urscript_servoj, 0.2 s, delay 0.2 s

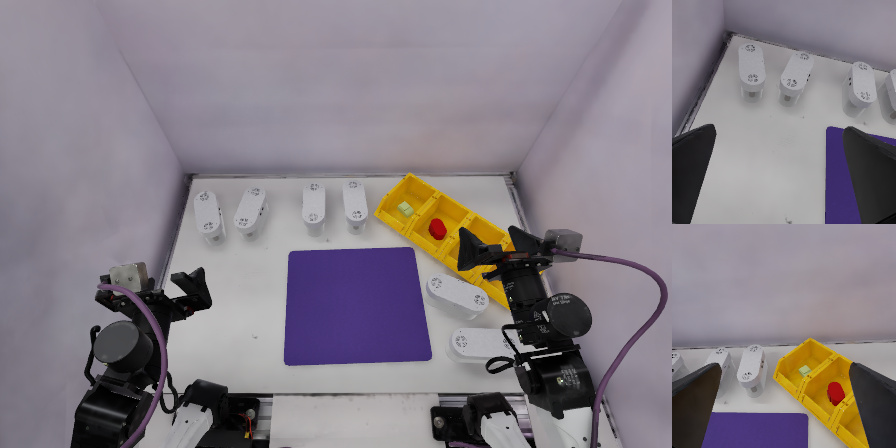R joints 10 40 59 -10 2 10, 272 -251 435, 98 15 16, 18 -97 -16, 94. L joints -11 27 62 -41 -21 -11, 190 327 374, 98 17 -11, 18 -97 16, 95. Camera -83 6 989, 55 3 -84, 4 -100 -1
servoj([0.1769, 0.6943, 1.0243, -0.1692, 0.0295, 0.1705]) # right
rq_move(1) # right
servoj([-0.1953, 0.4697, 1.0850, -0.7231, -0.3630, -0.1942]) # left
rq_move(0) # left

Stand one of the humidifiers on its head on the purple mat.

servoj([-0.0140, 0.6885, 0.9772, -0.2050, -0.2502, 0.1385]) # right
servoj([0.0775, 0.5404, 1.0274, -0.6485, -0.1097, -0.1679]) # left
